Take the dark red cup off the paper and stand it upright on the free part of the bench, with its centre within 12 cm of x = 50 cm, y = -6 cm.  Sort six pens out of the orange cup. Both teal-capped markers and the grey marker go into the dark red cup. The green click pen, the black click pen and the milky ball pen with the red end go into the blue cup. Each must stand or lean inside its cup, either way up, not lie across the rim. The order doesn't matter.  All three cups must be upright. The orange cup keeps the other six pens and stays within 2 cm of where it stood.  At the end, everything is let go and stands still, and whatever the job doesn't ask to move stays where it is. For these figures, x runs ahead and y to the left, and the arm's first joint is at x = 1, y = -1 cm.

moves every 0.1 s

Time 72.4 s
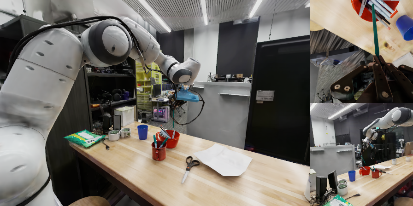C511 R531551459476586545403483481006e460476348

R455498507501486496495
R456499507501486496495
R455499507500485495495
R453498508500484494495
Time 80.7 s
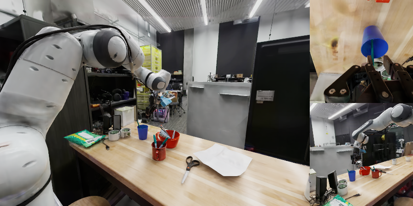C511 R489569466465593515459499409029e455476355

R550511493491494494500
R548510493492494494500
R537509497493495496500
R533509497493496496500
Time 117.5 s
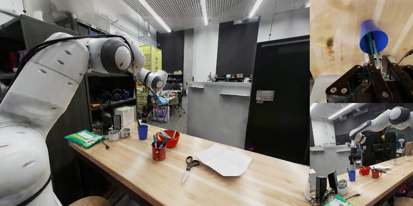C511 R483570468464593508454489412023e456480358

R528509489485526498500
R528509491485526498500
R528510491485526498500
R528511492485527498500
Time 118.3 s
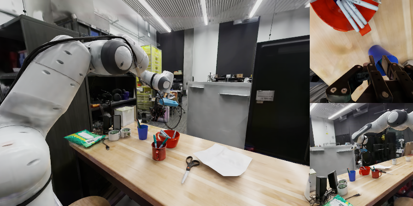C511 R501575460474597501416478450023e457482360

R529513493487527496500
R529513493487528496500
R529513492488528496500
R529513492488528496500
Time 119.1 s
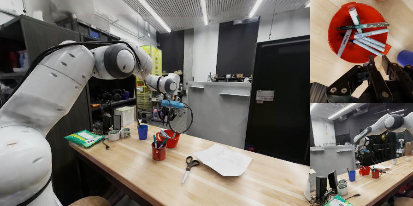C511 R519580453484599495401484504023e460486362

R530514493490529494500
R528514493491527494500
R525514495492524494500
R521513497493521495500
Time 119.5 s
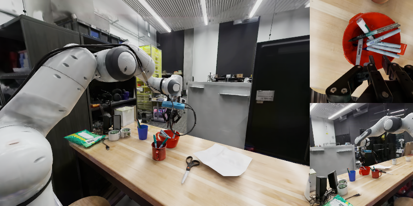C511 R527583450488599492405491528023e461488364

R514510500494515497500
R512509502495513497500
R511509501496512497500
R511509500496511497500
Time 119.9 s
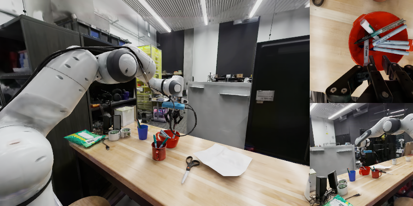C511 R530584449490599491408495539023e462490365

R511509500496511498500
R511509501496510498500
R510509501496510498500
R510510501496509498500
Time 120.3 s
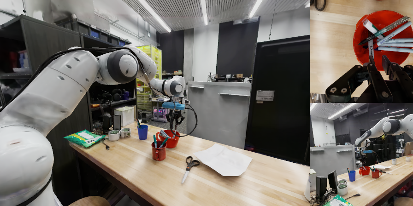C511 R532584448492599490411497546023e462490365

R507509502496507498500
R504508502497505499500
R502507503497504499500
R502506503497504500500
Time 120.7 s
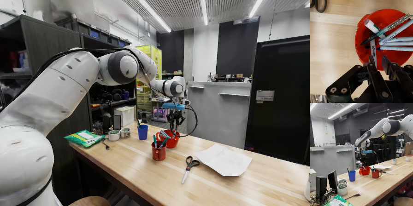C511 R534585447492599489413499549023e462491366

R502506503498503500500
R502506502498503500500
R501506501498502500500
R500504501
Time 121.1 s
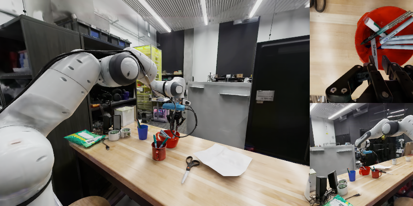C511 R534586448493599488414500551023e463493367

hold
hold
R500498499
R500498498
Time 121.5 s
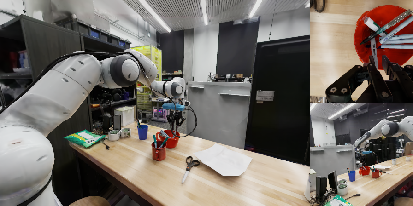C511 R534587449493599488414500551023e463494367

hold
hold
hold
hold
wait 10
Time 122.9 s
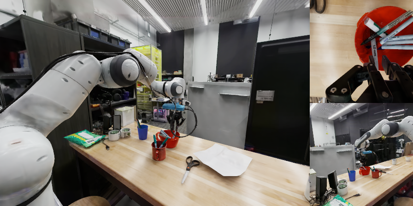C511 R534587448492599487414500551023e463494367

hold
hold
hold
hold
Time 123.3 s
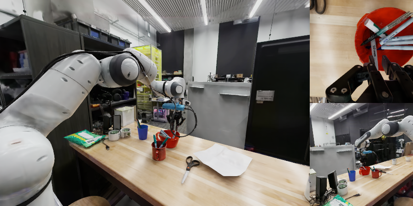C511 R534586448492599487414500551023e463493367

R501501502
R500503501
R499505500500498500500
R498509498500497500500
R498512497501495500500
R498513497501495500500
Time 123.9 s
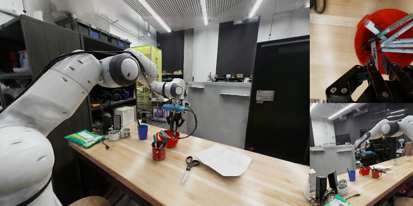C511 R533588447492599487413500550023e463493367

R498513496501495500500
R498511497501497500500
R499510498
R500509499
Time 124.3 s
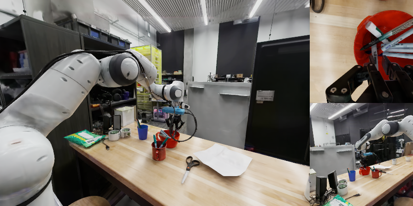C511 R532592446492599486411499546023e462493367

R501508500
R501508500
R501508500
R502507500
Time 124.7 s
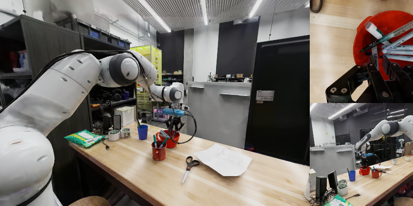C511 R532594445492599486411499546023e462493367

R502507501
R502506501
R503505502
R503505502
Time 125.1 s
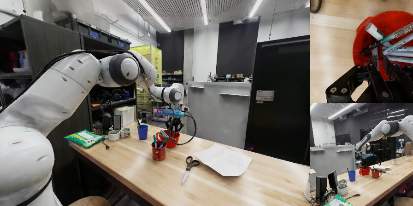C511 R531596445492599486411499546023e462493367

R503504502
R503504502
R503503502
R503502502
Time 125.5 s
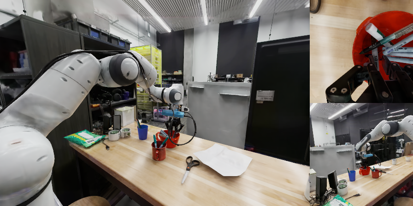C511 R531597445492599486411499546023e462493367

R504502502
R504502503
R503502502
R502502502
